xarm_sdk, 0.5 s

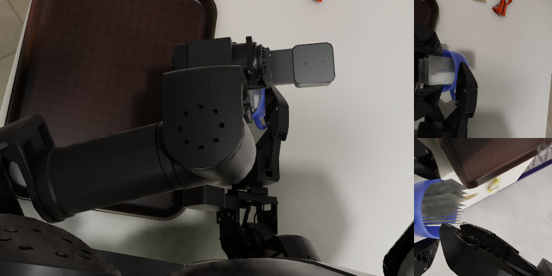R 374 -19 84, 97 21 -9, 18 -46 87, 84. L 350 -3 129, 23 -44 -87, -94 -31 -9, 48. Camera 88 233 875, 22 -24 -94, 23 -93 29
right.set_servo_cartesian([373.9, -18.8, 83.7, 95.8, -29.3, 99.6])
right.set_gripper_position(777)
left.set_servo_cartesian([350.2, -2.6, 129.1, -173.8, -29.4, -74.6])
left.set_gripper_position(439)

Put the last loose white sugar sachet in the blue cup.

right.set_servo_cartesian([373.0, -17.5, 83.9, 95.8, -29.4, 99.8])
right.set_gripper_position(644)
left.set_servo_cartesian([349.5, -2.6, 128.8, -174.4, -29.3, -74.2])
left.set_gripper_position(559)
